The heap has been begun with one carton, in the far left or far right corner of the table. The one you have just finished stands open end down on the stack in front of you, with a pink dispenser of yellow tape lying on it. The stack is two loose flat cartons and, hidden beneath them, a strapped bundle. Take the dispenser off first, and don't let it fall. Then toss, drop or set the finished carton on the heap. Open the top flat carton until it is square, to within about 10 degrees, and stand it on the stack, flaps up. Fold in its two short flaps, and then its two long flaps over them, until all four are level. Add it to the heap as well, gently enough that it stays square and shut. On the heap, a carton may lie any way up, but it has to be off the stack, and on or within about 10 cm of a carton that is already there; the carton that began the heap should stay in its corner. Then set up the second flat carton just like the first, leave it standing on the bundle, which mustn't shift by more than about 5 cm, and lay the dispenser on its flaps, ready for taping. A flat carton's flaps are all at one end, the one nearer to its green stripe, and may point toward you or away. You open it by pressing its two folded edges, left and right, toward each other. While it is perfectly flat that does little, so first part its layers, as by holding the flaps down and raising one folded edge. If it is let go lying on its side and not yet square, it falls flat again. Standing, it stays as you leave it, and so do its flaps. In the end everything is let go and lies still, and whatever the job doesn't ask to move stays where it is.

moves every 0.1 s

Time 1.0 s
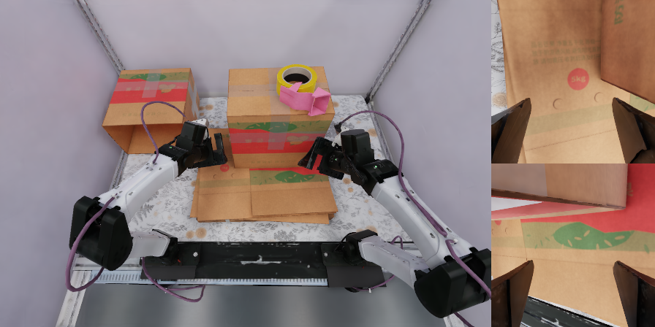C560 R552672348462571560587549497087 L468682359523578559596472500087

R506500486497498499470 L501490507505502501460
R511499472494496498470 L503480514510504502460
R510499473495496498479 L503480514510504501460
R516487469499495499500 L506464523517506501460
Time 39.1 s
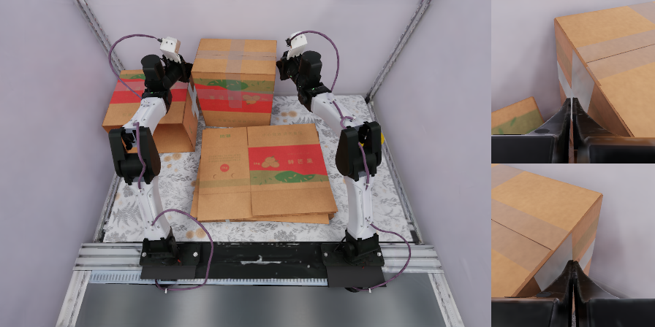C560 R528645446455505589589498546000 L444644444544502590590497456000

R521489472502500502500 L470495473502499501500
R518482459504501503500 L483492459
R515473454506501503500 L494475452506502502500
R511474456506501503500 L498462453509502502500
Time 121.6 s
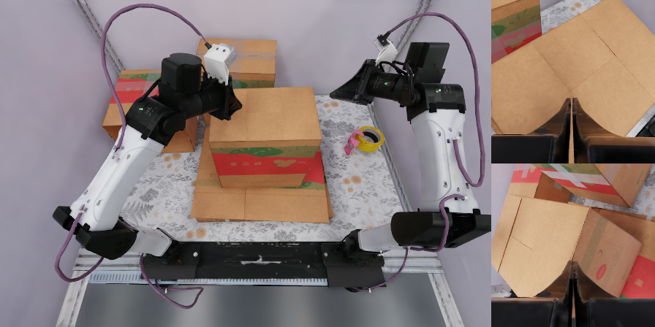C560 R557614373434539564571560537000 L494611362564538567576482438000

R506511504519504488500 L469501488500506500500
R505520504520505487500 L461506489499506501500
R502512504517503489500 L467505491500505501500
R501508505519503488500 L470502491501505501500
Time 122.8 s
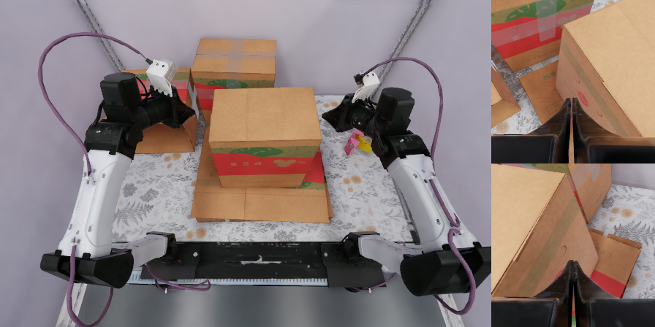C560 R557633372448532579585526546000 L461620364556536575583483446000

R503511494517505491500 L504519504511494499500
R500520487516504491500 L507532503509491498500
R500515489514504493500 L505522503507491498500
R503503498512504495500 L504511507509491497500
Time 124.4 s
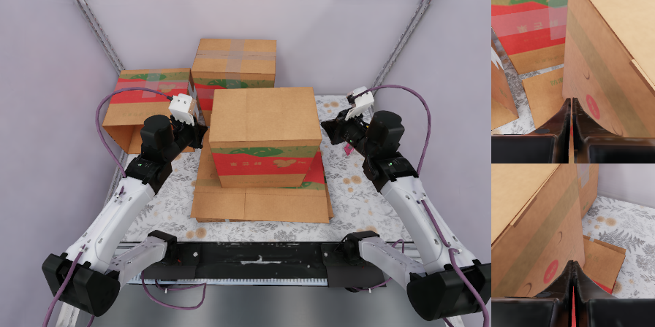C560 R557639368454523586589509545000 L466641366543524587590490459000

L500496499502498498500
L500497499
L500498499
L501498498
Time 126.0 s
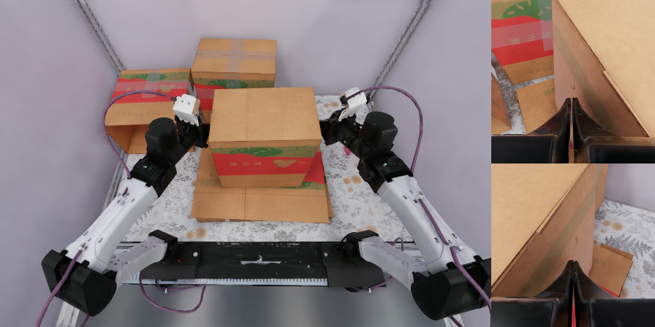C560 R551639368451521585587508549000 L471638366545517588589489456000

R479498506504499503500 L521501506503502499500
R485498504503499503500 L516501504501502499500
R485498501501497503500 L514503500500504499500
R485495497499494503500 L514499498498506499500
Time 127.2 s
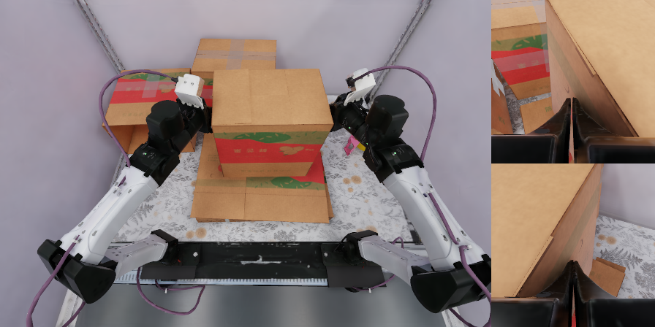C560 R554624371454517587589507546000 L477623369540512591592492461000

R516472489505482504500 L556474502504504494500
R511478487505481504500 L552478502504504494500
R511479486505481503500 L552475502505504492500
R511479487506481503500 L553471502506505491500
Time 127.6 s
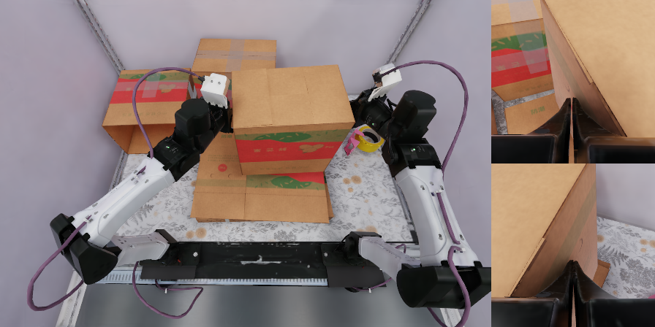C560 R565623372454517587589508545000 L488625370539516590592493461000

R511480487506482502500 L554469501507505491500
R513481489506483502500 L556469501506506491500
R515481491506483501500 L558471500506506491500
R513480491506483501500 L556471500506506490500
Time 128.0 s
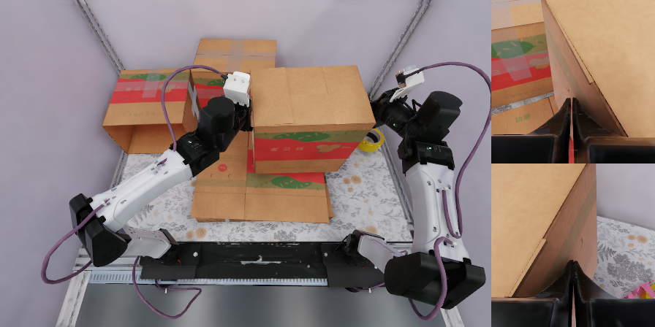C560 R578624372454516587589509545000 L501625371540515590592494461000

R515478492507483500500 L558473499505506490500
R515478492507483500500 L559474499505506490500
R514479492507484500500 L557472499505506490500
R515479494507485500500 L559473498505507490500
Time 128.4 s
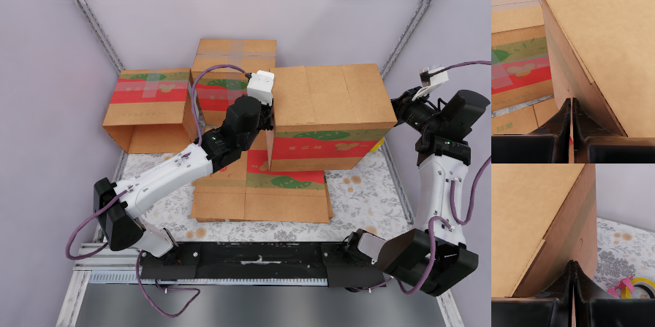C560 R593624373455515588589509544000 L516625372540515590592494460000

R516479495507485499500 L559473498505508491500
R517476496508485499500 L559472498505508490500
R517475502510486498500 L559472501507509490500
R515475507511487498500 L557473504508509491500
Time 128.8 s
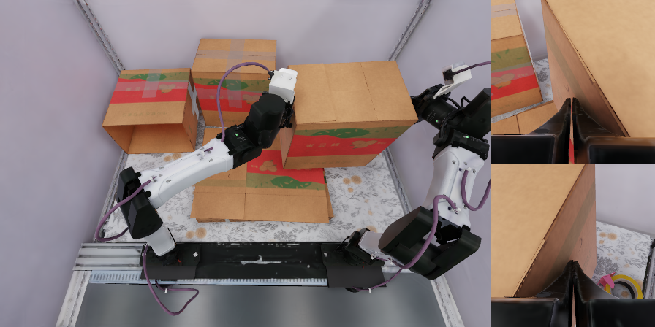C560 R606623376456514589590507543000 L529624374542513590591493459000

R515475512512488497500 L557473508509509491500
R505475508510488497500 L546473504509509492500
R500473514512489498500 L542472509511510492500
R496472520513489498500 L538471514513510493500
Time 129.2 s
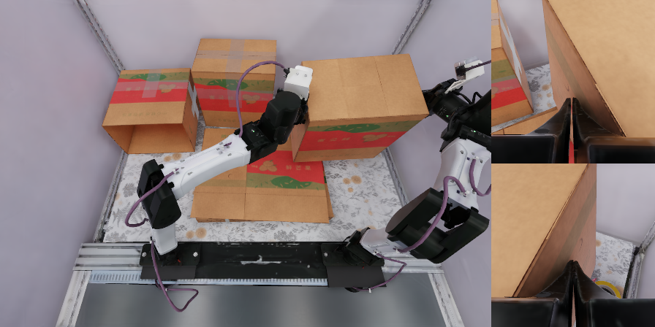C560 R615622382458509590591501542000 L538625379542509590591494458000

R496472523514490499500 L537467518514510492500
R490476530513490500500 L532470526516511493500
R483477535514490500500 L526475531517511495500
R479476532513490499500 L522473527516512495500
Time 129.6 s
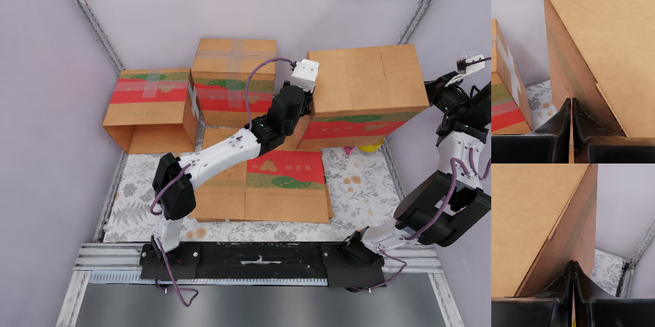C560 R619622392457501590590498543000 L542624389542501591591497458000

R477477535514491499500 L521473529516512495500
R478477536514491499500 L522473528517513496500
R478477535514492498500 L523473525517513497500
R477480538513492499500 L522477528517513498500
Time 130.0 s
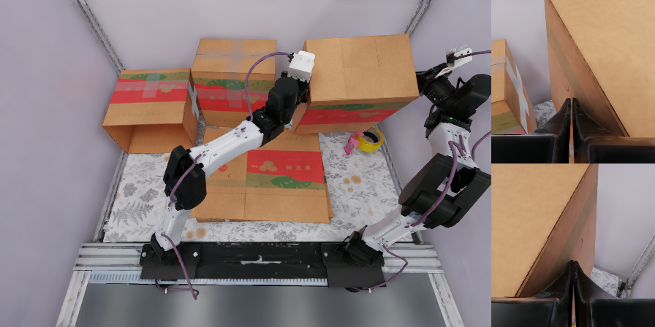C560 R619623404456493590590494544000 L542624402541492591591500459000

R477482539512492499500 L522479528516513499500
R477480536512492499500 L523479524516513499500
R477482537509492499500 L523482525515513499500
R476484538507492499500 L523485525514513500500
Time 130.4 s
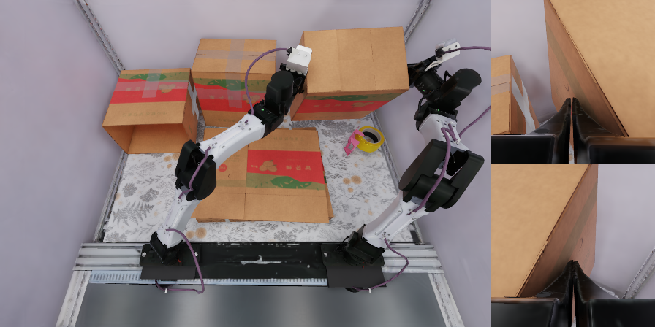C560 R619625417456488589590491544000 L542625415540485590591505460000

R477481528506493499500 L524483515512513500500
R475481528507492499500 L522482515513513499500
R474483527507492498500 L521481515513512499500
R474492525508491497500 L521487511512512497500
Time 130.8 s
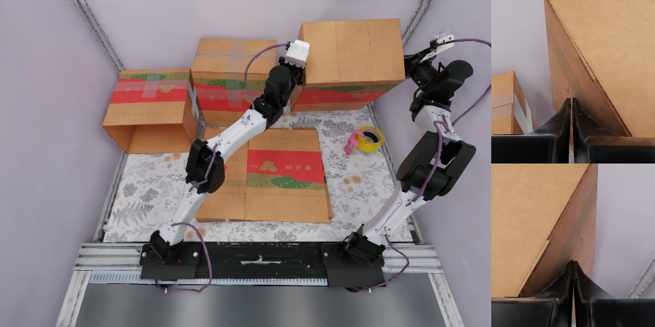C560 R619624426456485588590489543000 L542624425540477589592506461000

R473504519508491497500 L519501506509512497500
R474518510506492497500 L520520498503512499500
R477526507505493498500 L522526494502512499500
R479533505502493499500 L523533494500512500500
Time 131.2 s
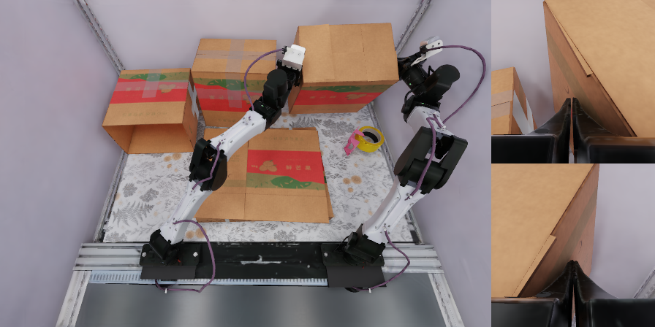C560 R618632430455483587589488544000 L541633429539477589592506461000

R480535505501493500500 L521533494499511500500
R482528505500495500500 L519526494499510500500
R485521504500496500500 L516524495499509501500
R496512504500503500500 L511519497499508501500
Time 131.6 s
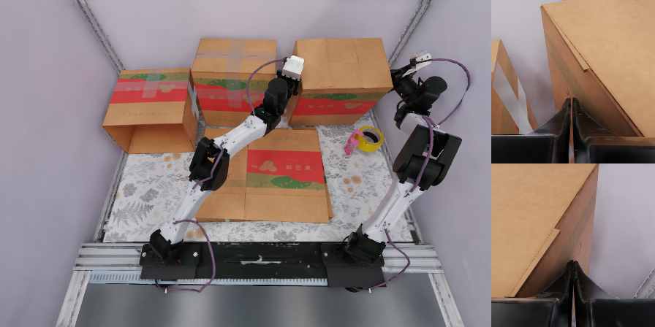C560 R619644432455486588590492544000 L542643430540483590592507461000

R507507505501509500500 L506515499500506501500
R519505505501515500500 L500509502500504500500
R529504504500520500500 L492505505500501500500
R529501491497519500500 L487503496497499500500
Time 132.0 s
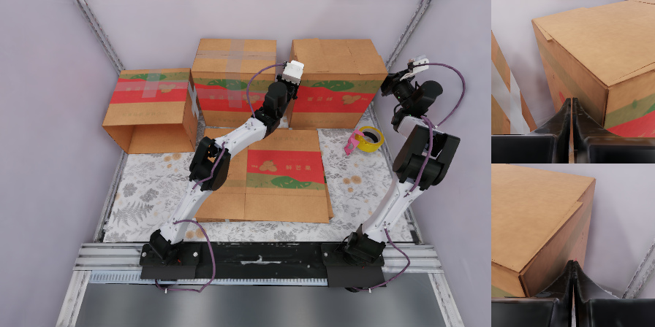C560 R622649433465487593594494534000 L543648429542485589591507458000

R528496478494517500500 L486499484495499499500
R522484464493513500500 L486488470494499499500
R520471456495510499500 L487462460497499496500
R519468455497509499500 L489444457500500494500
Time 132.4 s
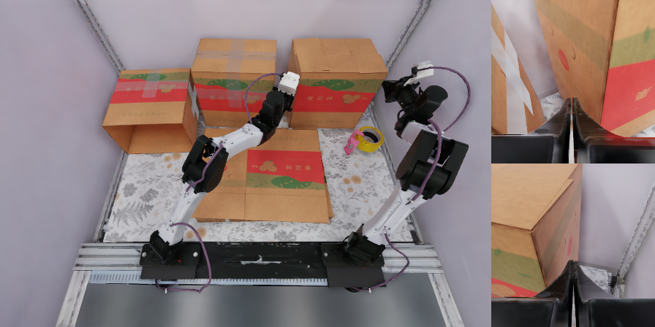C560 R626648423475494597597497525000 L538657422542497591591507458000

R515477466497507500500 L495445464501500494500
R512487472496505500500 L496456470501500495500
R510493476495505501500 L494473477499500497500
R510495476495505501500 L492488479496499499500
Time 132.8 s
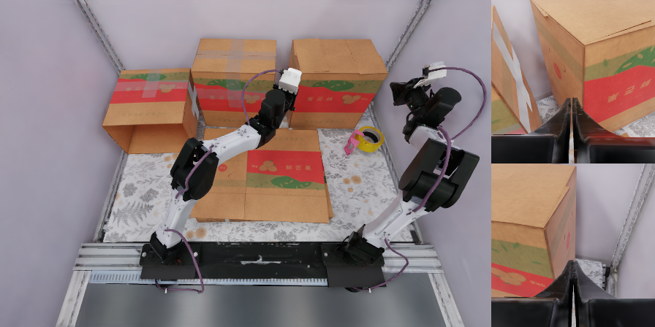C560 R627644416478496597598498522000 L539646413543494590590504457000

R510491477497504500500 L493487481497499499500
R509487480498504499500 L495481482
R508489483498503499500 L495478484499500499500
R507492484498503500500 L495478486
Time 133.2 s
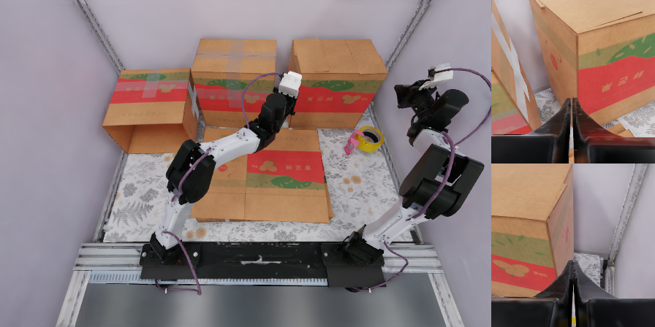C560 R629642410481498598598499519000 L538646408543497590590502457000

R507493485498503500500 L494481487
R507493485498503500500 L494484487499500499500
R507492486 L494485487
R506492488 L495485490
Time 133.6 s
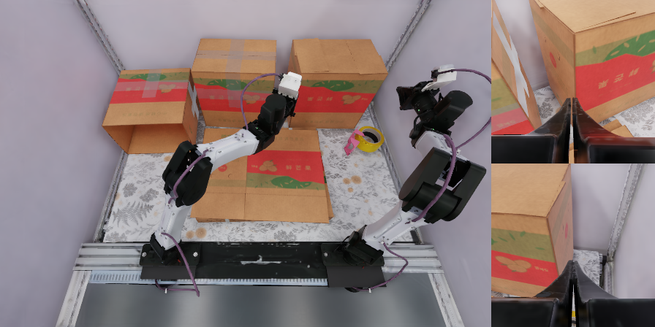C560 R630641408483499598598500517000 L538646405543498590590502457000

R505493491 L495484493
R504495493 L495485495
R504496494 L496486496
R504495494 L496486496
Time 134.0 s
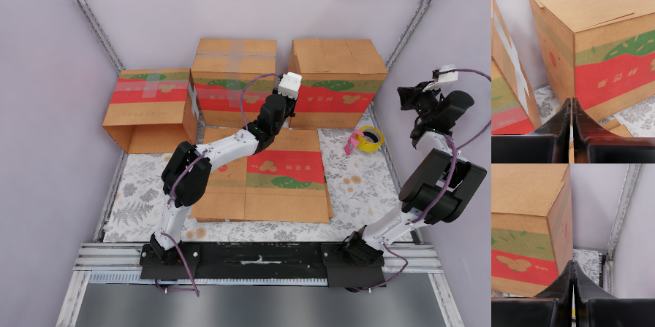C560 R630641407483500599599500517000 L537645405543498590590502457000

R504495494 L496486496
R504495494 L496486496
R502496496 L497489497
R500499498 L499495498
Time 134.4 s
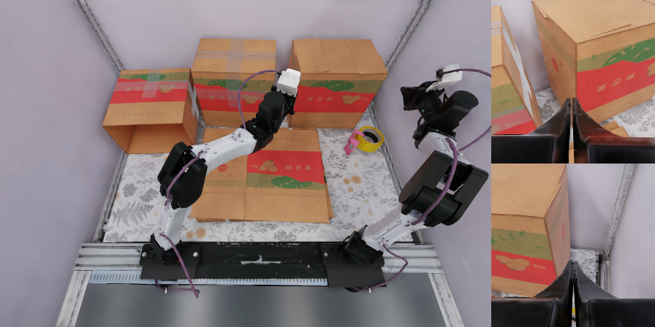C560 R631640405484500599599499516000 L536640404543497590590501457000

L501502500
R499502501 L501506501
L501506501
L501505502
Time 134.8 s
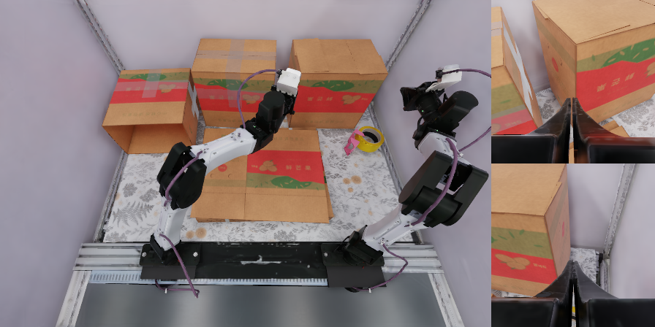C560 R631640405484500599599499516000 L536640403543497590590501457000

L501504501
L501504502
L501504501
L501504501
L501504501
L501504501
R493506494496499506540 L491510497493495497540
R485513487491498511540 L480516493488490493540
R475518478487497517540 L470521487483486491540
R468520472484496522540 L463515481482484489540
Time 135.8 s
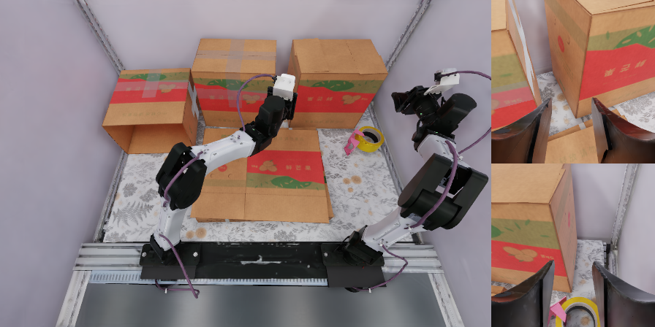C560 R628644402484506599598508516048 L532650402536508593593494465047

R463519469483495524540 L459502478483482487540
R460521469483494525532 L457496477484481485533
R458525469481494526510 L456499476484481485510
R457527469481494527500 L456509476482481486505
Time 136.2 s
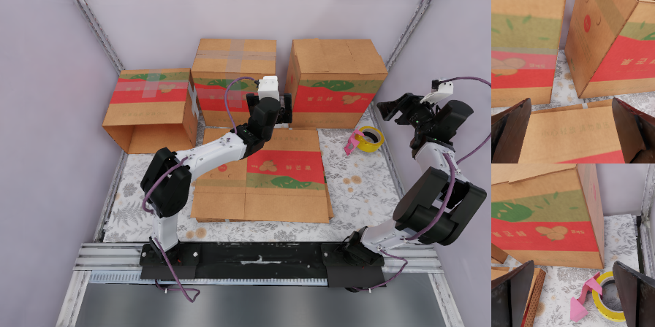C560 R619648393479515596594530516086 L521651395522519596596478482086

R457526468480494527500 L456516476480481487500
R457525468480494528500 L455518477480480488500
R467519476485495522500 L465513483485485491500
R466519476485495522500 L463513483485484491500
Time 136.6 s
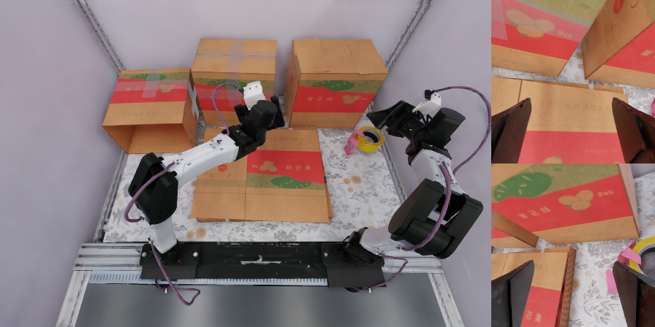C560 R609653385471524593585551513086 L513655389512534593594466500086

R464520474484495523500 L459513483484483491500
R469516479487495519500 L463511486487486493500
R466515476486495520500 L459511484486484493500
R465515474486495522500 L457512481484483492500
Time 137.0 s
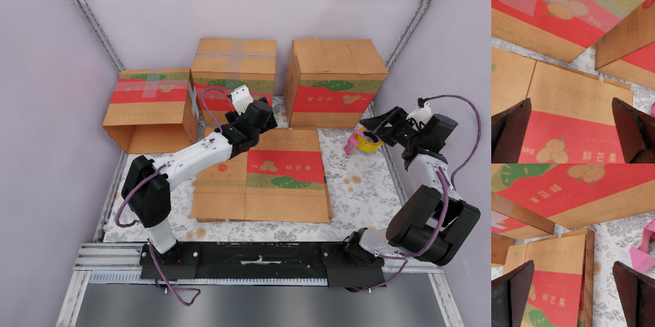C560 R602658379465529589575566508086 L506659385504546589590459517086

R470514478488495519500 L464510484487486494500
R467515476487495520500 L461511482486485493500
R466514476486494521500 L461511480485485491500
R461517470484494524500 L457515476481483489500
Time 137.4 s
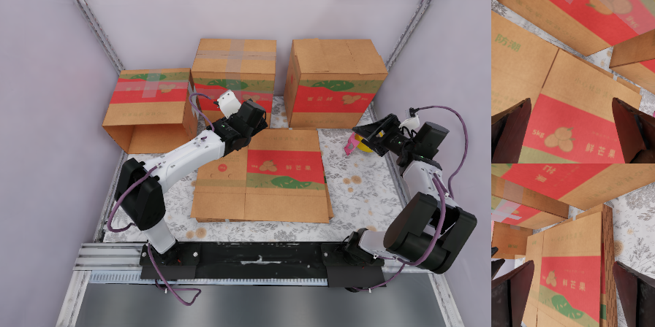C560 R594662372457532585563578502086 L497662381496557582583456534086

R458518468483493525500 L454517473479482488500
R459517467482494526500 L455519471477482487500
R459517468482493526500 L457521468477483487500
R460516468483494526500 L459521466476483487500
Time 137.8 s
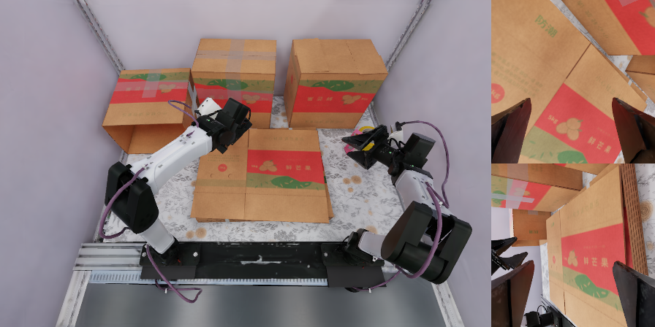C560 R585667365448534579548588494086 L486666376491570571571455554086

R460516469484494526500 L460521466476483487500
R462518471486493523500 L461519467477483487500
R465519474489493520500 L460518468478484488500
R475520484495494513500 L461518467477484487500
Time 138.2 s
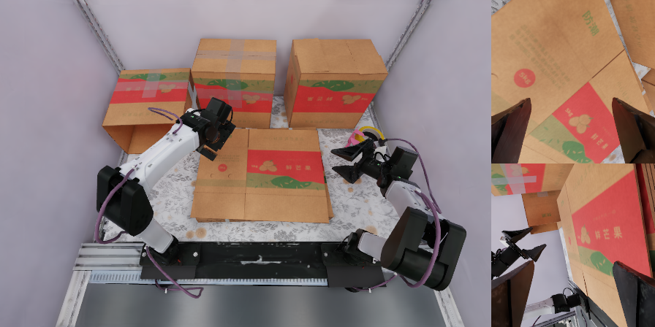C560 R573675355437533570527594480086 L473672369489585552553461575086

R482522492500495507500 L463517466477484487500
R489523499503495504500 L464517466477485487500
R491526501503495502500 L464517465477485487500
R493528499501496503500 L463516467478485488500
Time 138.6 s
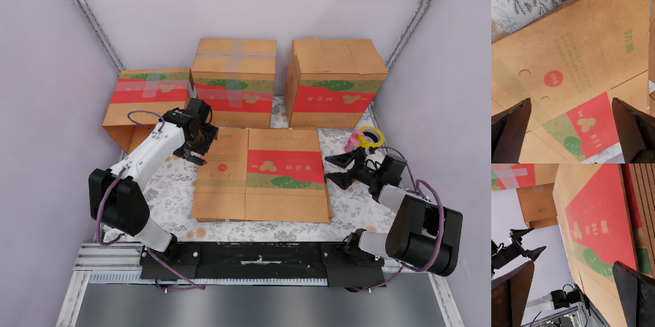C560 R570684354434533568524595478086 L462676364492594534535471589086

R493528497500497503500 L463515468479485488500
R494519496500497503500 L466514466479485487500
R494509496500497503500 L468514464477485486500
R494505496 L469515466478485485500
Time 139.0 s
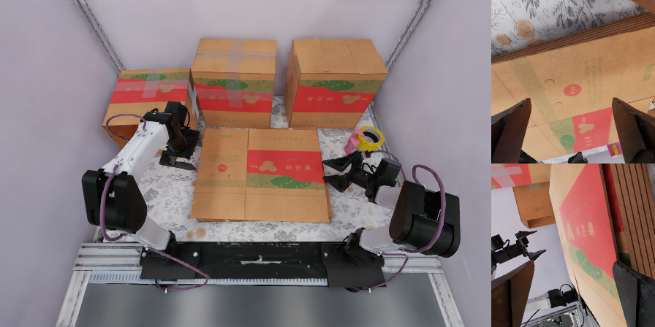C560 R570689353433531568523595479086 L450680359498599517516483597086

R494506496 L470516469479485485500
R495506496498498502500 L479526476484490489500
R495506496498498502500 L489535484488494492500
R495506496498498502500 L501538488492499495500
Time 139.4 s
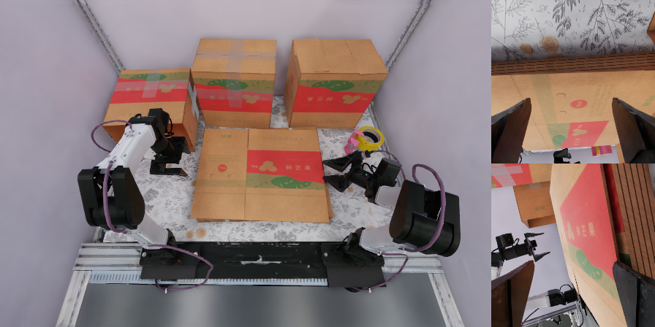C560 R570689353433530568522595480086 L442687354504600506501494600086

R495506496498499501500 L504536493495501497500
R495506495497499501500 L505532495497501497500
R496506495496499501500 L504528496497501498500
R496506496496499501500 L503525495497501498500
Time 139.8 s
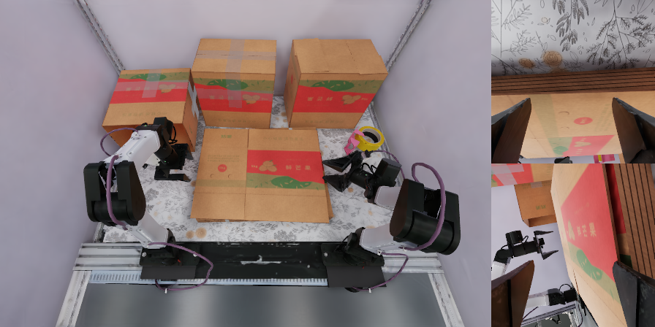C560 R569689353432529568522596481086 L442696354505600504501495600086

R496506496496499501500 L504521493496501498500
R496506496496499501500 L504517491495501498500
R496505496496499501500 L504515490495501498500
R496505496496499501500 L504514489494501498500
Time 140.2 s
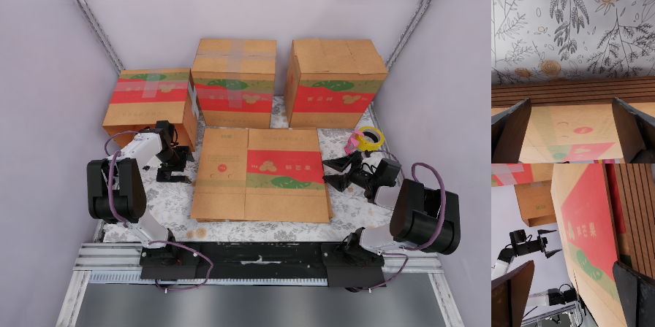C560 R569689353432529568522596481086 L442700354505600505501495600086

R496505496496499501500 L505514488494501498500
R496506496496499501500 L505514487493501498500
R496506496496499501500 L505513487493501498500
R497505496496499501500 L504510488494501498500
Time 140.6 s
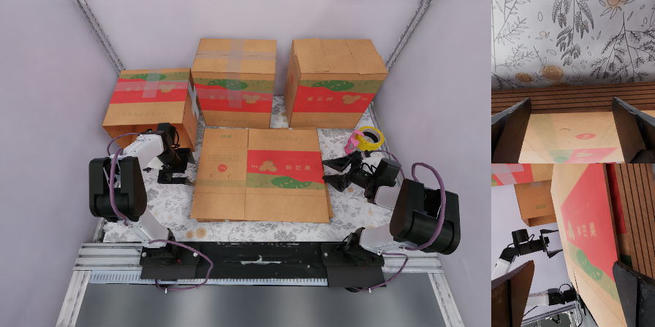C560 R569689353432529568522596481085 L442702353505600504501496600086

R497506496496500501500 L504507489494501498500
R497506496496500501500 L504506489494501498500
R497506496496500501500 L504505489494501498500
R497506496496500501500 L504505489494501498500
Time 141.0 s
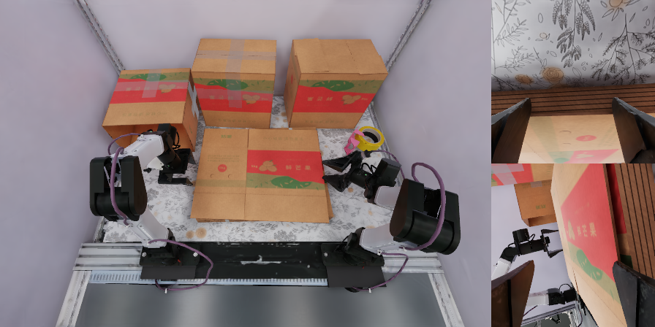C560 R569689354432529567523596481085 L443703353505600503501497600086

R497506496496500501500 L503504490495501498500
R497506496496500501500 L502502491496500498500
R497506496496500501500 L502501492497500499500
R497506496496500501500 L501501494
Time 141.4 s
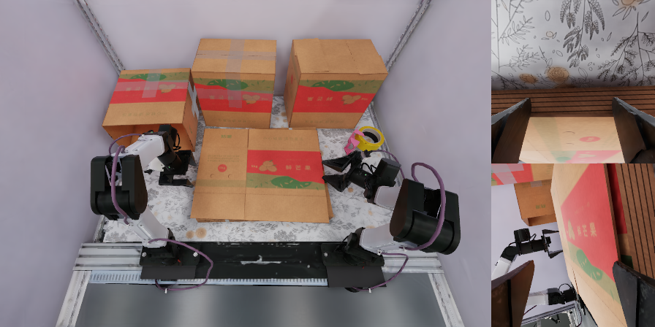C560 R569689354432529567523596481085 L443704351507600500501500600086

R498506496496500501500 L500500496
R498506496496500501500
R498505496496500501500
R498505496496500501500
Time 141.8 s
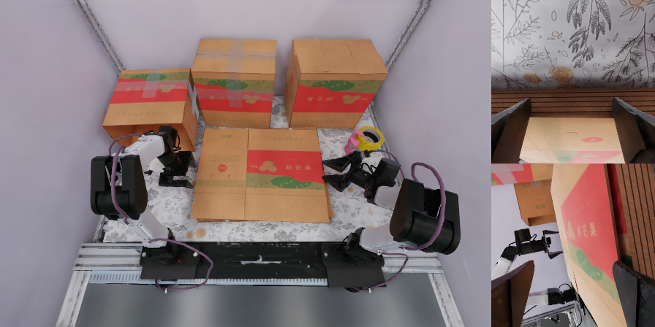C560 R569689354432529567523596481085 L443704350507600499501501600086

R498506496496500501500
R498505496496500501500
R500499496494502502500 L498492499500501500500
R503492496493504503500 L497484496499502500500
R515490499494508502500 L489484500500502500500
R525489503497511501500 L483485507503501500500
R530489509502512499500 L482486514506501500500
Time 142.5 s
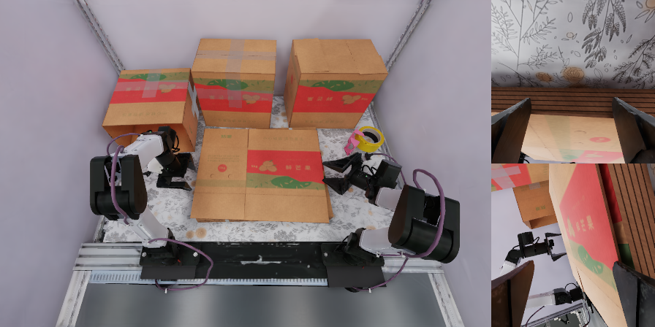C560 R570689352434533568519594473086 L442703348507600494502506600086

R529490511504511498500 L485495514507500500500
R524490511506509498500 L491502513506500500500
R521490510506507498500 L494506513506500501500
R518490509506506498500 L495507511505500501500
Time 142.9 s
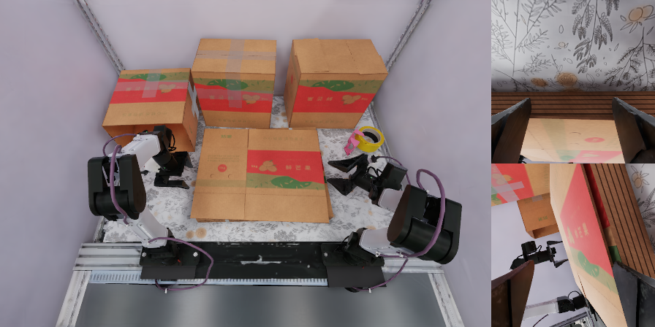C560 R574690352439534571517594471086 L440704350507600497502502600086

R515492510507504497500 L495506506
R513494510508503496500 L495504504501500500500
R510495509508502497500 L495503504
R508494508507502497500 L495502504
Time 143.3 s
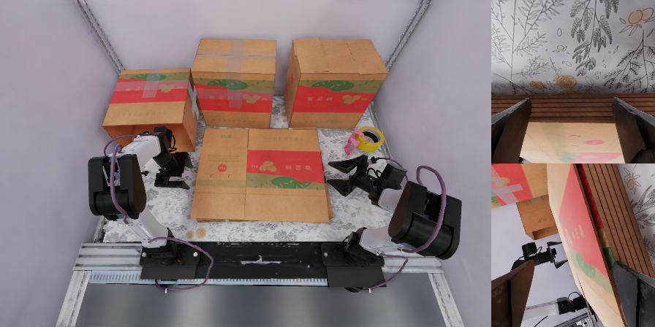C560 R575692352439534571517594470086 L440705350507600498502502600086

R506493508507501497500 L495502504
R504493508507500497500 L495501505
R504493508506500498500 L495501505
R504492508506500498500 L496501505
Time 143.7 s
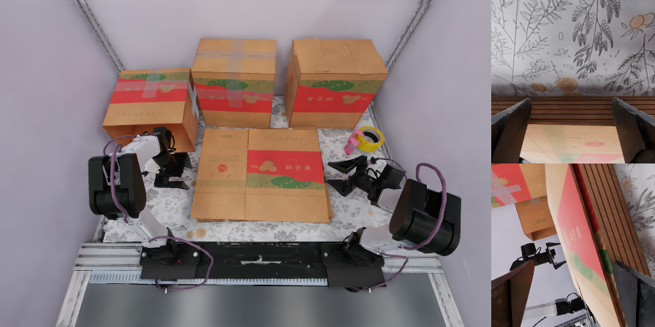C560 R575692352439534572517594470086 L439705350507600497502503600086

R504490507506500498500 L498500505
R504489506506500498500 L499498505
R505489506506500498500 L499498504
R504489506506500499500 L500498504
